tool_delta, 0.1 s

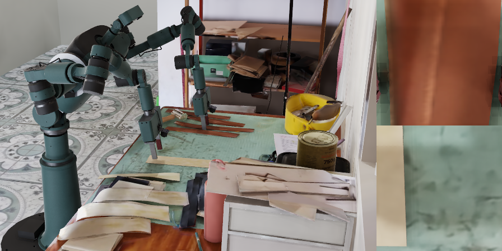R -112 826 1769, 16 99 -3, -17 0 -99, 71. L 72 875 2138, 14 99 -4, -22 -1 -98, 44. Camera 891, 0 38 92, 100 0 0

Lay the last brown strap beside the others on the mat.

R528483513501494500505 L501499492500500499510
